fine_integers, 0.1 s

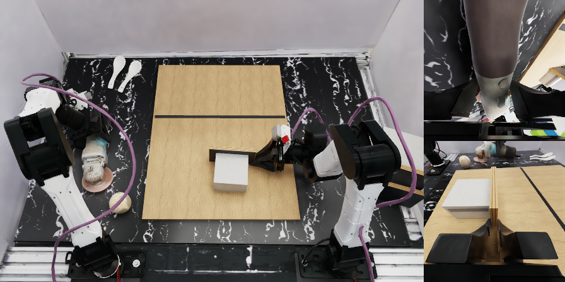R 303 -100 33, 9 99 -12, 100 -9 -1, 13. L 362 385 34, 15 -38 -91, 18 -90 41, 74. Camera -185 28 953, 51 0 -86, 0 -100 0
30336,-10033,3335,-13726,-12482,-12039,1312,36178,38524,3398,27125,2852,1584,7416

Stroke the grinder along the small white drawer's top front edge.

30329,-10019,3332,-13705,-12493,-12028,0,36421,36567,10502,27078,3589,2082,3261
